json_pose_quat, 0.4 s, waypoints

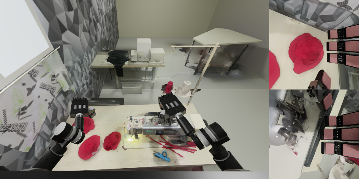R 581 -192 221, 34 78 -53, 84 -50 -20, 15, tips -21 94 158, -31 114 143, -40 125 112, -37 145 88. L 624 392 144, 64 -44 -63, -44 -88 17, 42, tips -22 -99 157, -31 -140 156, -36 -161 132, -36 -179 105. Base. Camera 107 0 883, 73 1 -68, 0 -100 -1
{"right": {"position": [0.581, -0.192, 0.221], "rotation": [0.312, -0.783, -0.390, -0.370], "gripper": 0.015, "thumb": [-0.021, 0.094, 0.158], "index": [-0.031, 0.114, 0.143], "middle": [-0.040, 0.125, 0.112], "ring": [-0.037, 0.145, 0.088]}, "left": {"position": [0.624, 0.392, 0.144], "rotation": [0.172, 0.887, -0.170, 0.393], "gripper": 0.042, "thumb": [-0.022, -0.099, 0.157], "index": [-0.031, -0.140, 0.156], "middle": [-0.036, -0.161, 0.132], "ring": [-0.036, -0.179, 0.105]}, "base": [0.000, 0.000, 0.000]}

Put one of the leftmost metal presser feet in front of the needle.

{"right": {"position": [0.573, -0.192, 0.237], "gripper": 0.014, "thumb": [-0.022, 0.093, 0.158], "index": [-0.032, 0.114, 0.143]}, "left": {"thumb": [-0.023, -0.098, 0.157]}}
